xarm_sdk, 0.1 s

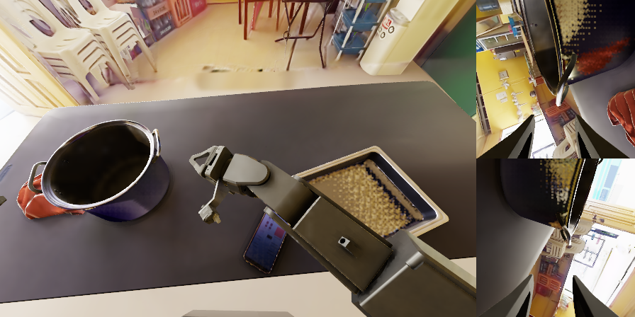R 545 73 200, 45 82 -35, 0 40 92, 38. L 467 506 205, 79 -51 -35, -17 35 -92, 39. Camera 322 -28 564, 55 3 -84, 0 -100 -3
right.set_servo_cartesian([544.9, 72.9, 200.3, 111.2, 10.5, 155.4])
right.set_gripper_position(323)
left.set_servo_cartesian([466.6, 505.6, 205.5, -110.6, 10.9, -127.3])
left.set_gripper_position(331)

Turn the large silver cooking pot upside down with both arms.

right.set_servo_cartesian([547.4, 81.4, 201.3, 112.2, 12.2, 157.1])
right.set_gripper_position(316)
left.set_servo_cartesian([475.7, 508.3, 201.3, -111.1, 11.9, -127.8])
